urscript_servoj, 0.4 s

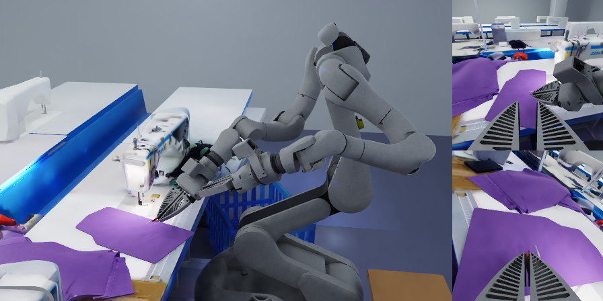R joints -49 23 -56 -78 -20 -59 6, 517 357 50, 60 52 -61, 79 -51 34, 5. L joints 126 15 -62 -146 -41 41 -37, 360 423 182, 86 -19 -47, -22 -98 0, 29. Camera 110 1778 810, 13 -93 -34, -99 -14 0
servoj([-0.8520, 0.3957, -0.9698, -1.3584, -0.3466, -1.0211, 0.1133]) # right
rq_move(245) # right
servoj([2.2069, 0.2694, -1.0876, -2.5438, -0.7072, 0.7163, -0.6417]) # left
rq_move(193) # left

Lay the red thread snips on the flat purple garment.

servoj([-0.6473, 0.4431, -1.0852, -1.0547, 0.0633, -0.8585, -0.1452]) # right
rq_move(255) # right
rq_move(192) # left
